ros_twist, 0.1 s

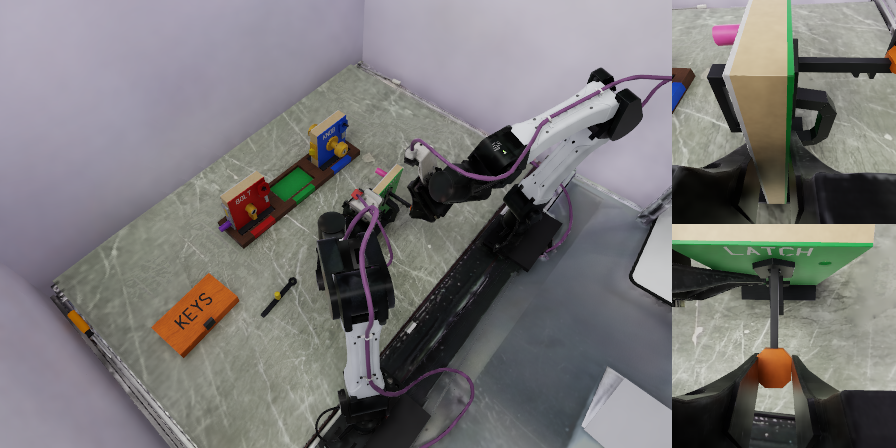R 182 -88 151, 70 10 -70, 10 -99 -3, 28. L 268 -52 101, 8 -99 -6, -99 -8 -7, 20. Camera -47 446 939, 36 -41 -84, -75 -67 0

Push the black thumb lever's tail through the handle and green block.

right_twist: {linear: {x: 0.000, y: 0.000, z: 0.000}, angular: {x: 0.00, y: 0.00, z: 0.00}}
right_gripper: {position: 0.022}
left_twist: {linear: {x: 0.000, y: 0.000, z: 0.000}, angular: {x: 0.00, y: 0.00, z: 0.00}}
left_gripper: {position: 0.000}
